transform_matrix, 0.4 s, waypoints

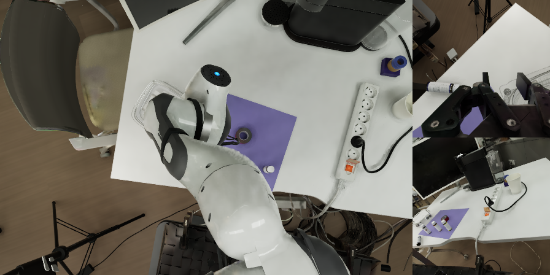R 387 315 124, -44 30 -85, 68 72 -10, 45. Camera 328 192 1159, 10 3 -99, 17 -99 -1
matrix: -0.582 0.683 -0.441 0.387 0.624 0.723 0.296 0.315 0.521 -0.103 -0.847 0.124; gripper: 0.045

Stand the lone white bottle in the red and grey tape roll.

matrix: -0.800 0.195 -0.568 0.341 0.279 0.958 -0.063 0.281 0.532 -0.208 -0.821 0.116; gripper: 0.044
